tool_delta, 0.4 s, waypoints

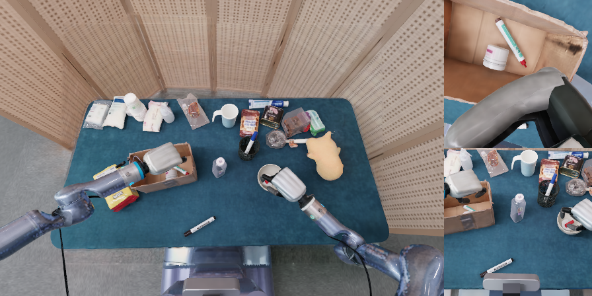R 178 731 136, -58 81 3, -61 -46 65, 27, tips -12 98 114, -31 123 142, -34 76 91, -46 74 79, -60 76 58. L -170 690 200, 9 100 -1, 87 -7 49, 22, tips 1 97 112, 20 125 138, 25 79 87, 42 76 78, 55 78 64. Camera 866, 1 93 36, 100 -1 0

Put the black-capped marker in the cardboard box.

R595528474457504468520t499497504i500506501 L438487492509499554512t501499502i500502500
